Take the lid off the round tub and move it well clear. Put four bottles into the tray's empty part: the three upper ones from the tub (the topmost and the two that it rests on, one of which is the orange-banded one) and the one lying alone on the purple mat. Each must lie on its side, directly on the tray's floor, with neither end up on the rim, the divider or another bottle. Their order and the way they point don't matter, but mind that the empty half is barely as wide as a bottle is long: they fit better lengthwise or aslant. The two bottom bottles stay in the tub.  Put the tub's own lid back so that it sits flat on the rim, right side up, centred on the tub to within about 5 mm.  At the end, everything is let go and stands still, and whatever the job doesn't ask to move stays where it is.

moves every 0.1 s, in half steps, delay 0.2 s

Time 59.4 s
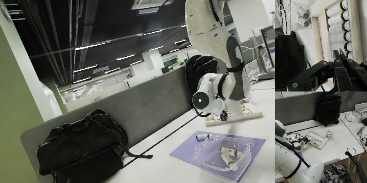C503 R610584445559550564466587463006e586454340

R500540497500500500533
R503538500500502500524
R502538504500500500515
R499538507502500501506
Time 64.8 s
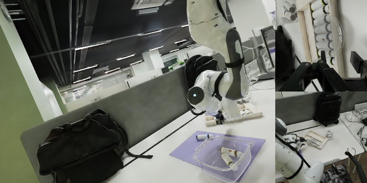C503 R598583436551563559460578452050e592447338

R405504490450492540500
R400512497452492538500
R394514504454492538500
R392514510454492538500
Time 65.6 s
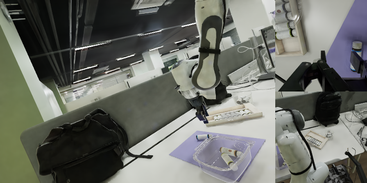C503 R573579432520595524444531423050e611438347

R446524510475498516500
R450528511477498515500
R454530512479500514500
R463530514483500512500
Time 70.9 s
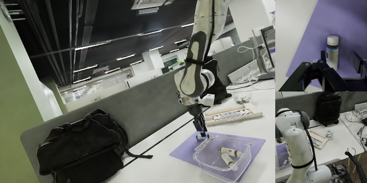C503 R562595425501600498444499417050e612447361

R494532521
R495528519
R493526518
R493522518
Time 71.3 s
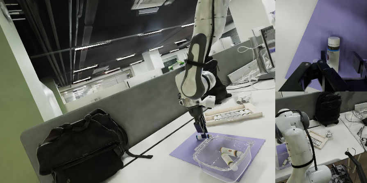C503 R562597425501600498444499417050e612448362

R492518519
R492516519
R492516519
R492516519
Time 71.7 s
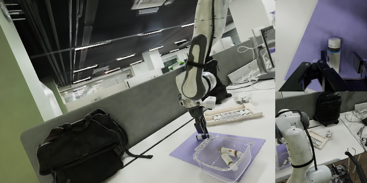C503 R562598425501600498444499417050e611449362

R493516518
R494512513
R495508509
R496502505
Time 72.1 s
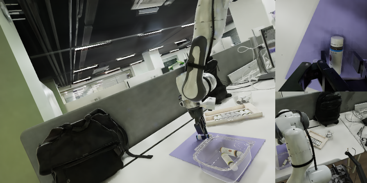C503 R562599427500600500445500417050e611450363

hold
hold
R503496497
R503498497
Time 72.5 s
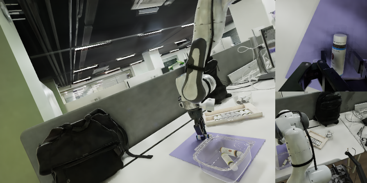C503 R561600428500600500445500416050e610451364

R503498497
R503498497
R503498497
R503498497
R503498497
R503498497
R503498497
R503498497
R503498497
R503498497
R503498497
R503498497
R503498497498500499460
R503496497498500499460
R503496497498500499460
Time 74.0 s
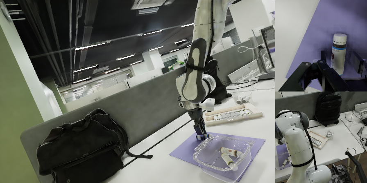C503 R561600428500600501445501417048e610451364

R503496497498500499464
R501496498500500500473
R501496498500500500478
R501498498499500502479
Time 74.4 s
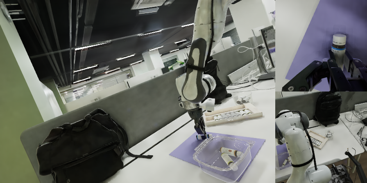C503 R561600428500600500445500417022e610451364

R500498500499500502479
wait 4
R498480499
R498460499
R505430509499494502490
R515404520499490502490
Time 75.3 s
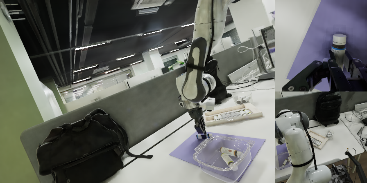C503 R562599428501600500445500417022e611450363

R533420542499478502490
R548446559499470502490
R557476569499464502490
R539500554499472502490
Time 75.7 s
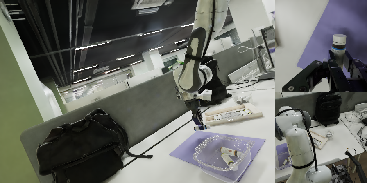C503 R564588432501600500448500414022e615445361

R534508560499470502490
R529512567500468500490
R533514580502462501490
R524516573500470503490
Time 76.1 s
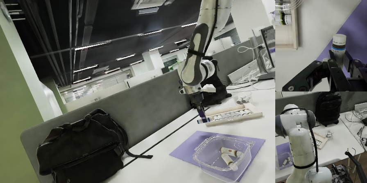C503 R574584439501600500460500408022e621444362

R527520578499470502490
R530520581499468502490
R535520590499462502490
R522520574500470503490
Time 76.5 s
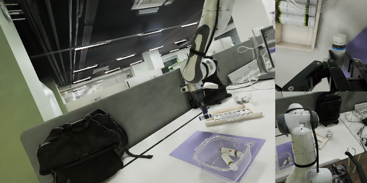C503 R581584448501600500473500404022e624446366

R526520580500470503490
R529520582500468503490
R526520580499468502490
R532520588499466502490
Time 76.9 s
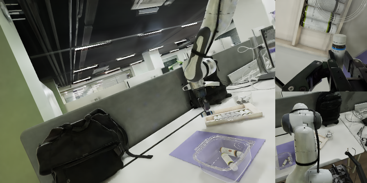C503 R588584457501600500486500401022e627449370

R537522591500462503490
R522524574500470503490
R522528572500470503490
R519530569500470503490
